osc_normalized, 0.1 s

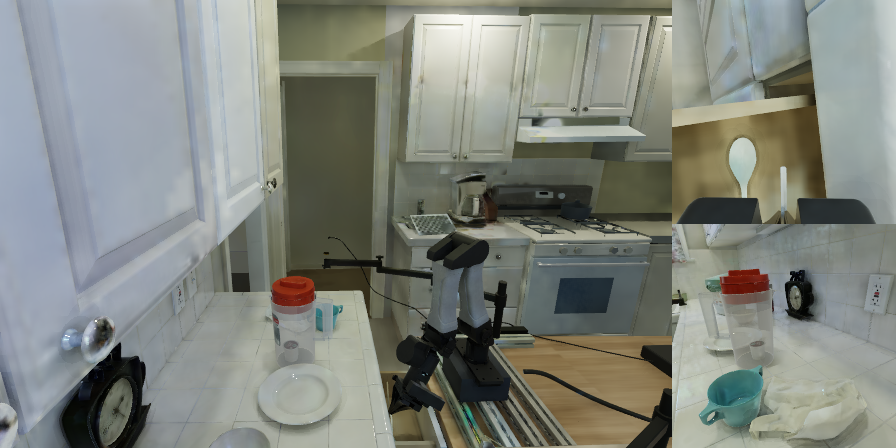R 264 78 127, 52 26 -82, 86 -16 49, 2. Camera 464 861 871, -6 -96 -26, -100 6 0

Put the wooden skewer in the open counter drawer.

[0.010, -0.001, -0.029, 0.001, -0.006, 0.002, 1.00]
